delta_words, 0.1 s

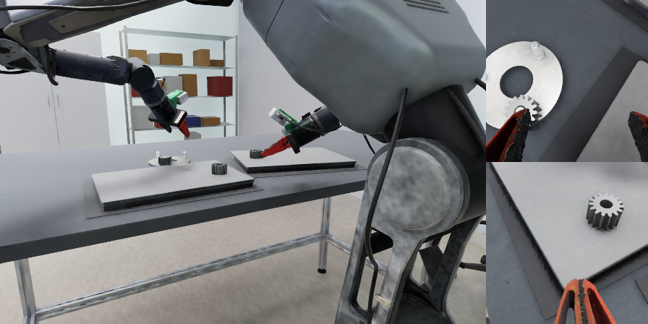R 61 167 793, -87 49 2, 2 0 100, 0. L -194 135 948, 25 70 67, 89 11 -45, 59. Camera 254, 0 23 97, 100 0 0

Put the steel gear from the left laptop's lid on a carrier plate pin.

R tipaway 0 L right 88 down 39 near 84 tipnear 6 cw 8 tipright 1 open 1
